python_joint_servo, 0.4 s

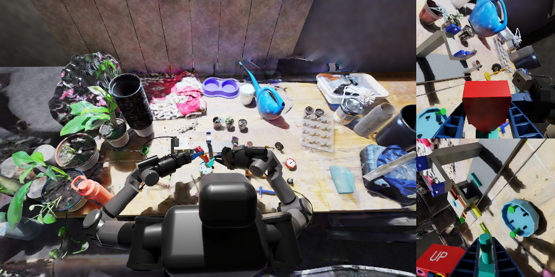R joints -26 -38 12 -124 -61 74 2, 396 -31 127, 39 68 -62, -54 -37 -75, 14. L joints -16 56 -21 -123 89 28 66, 406 50 172, 51 -82 -26, -31 -46 83, 45. Camera -89 27 1154, 51 -2 -86, -3 -100 1
right.servo_j([-0.456, -0.661, 0.211, -2.165, -1.068, 1.285, 0.037])
right.gripper.move(0.014)
left.servo_j([-0.283, 0.975, -0.358, -2.139, 1.562, 0.489, 1.150])
left.gripper.move(0.045)

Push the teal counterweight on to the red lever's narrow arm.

right.servo_j([-0.454, -0.663, 0.221, -2.210, -1.013, 1.302, 0.090])
right.gripper.move(0.000)
left.servo_j([-0.282, 0.974, -0.359, -2.140, 1.576, 0.494, 1.155])
left.gripper.move(0.000)
